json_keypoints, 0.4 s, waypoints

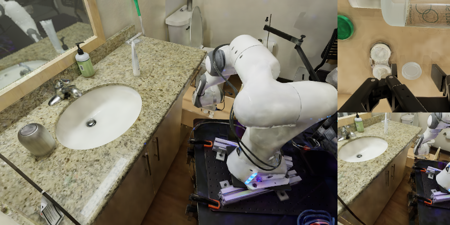R 617 54 -393, 16 -6 -98, 35 94 0, 53. Camera -356 276 608, 68 4 -73, 6 -100 0
{"arm": {"points": [597.0, 61.7, -274.5, 603.9, 19.7, -392.6, 629.2, 88.7, -392.7]}}

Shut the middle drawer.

{"arm": {"points": [578.5, 53.6, -116.1, 585.2, 11.1, -234.0, 610.1, 80.3, -234.6]}}
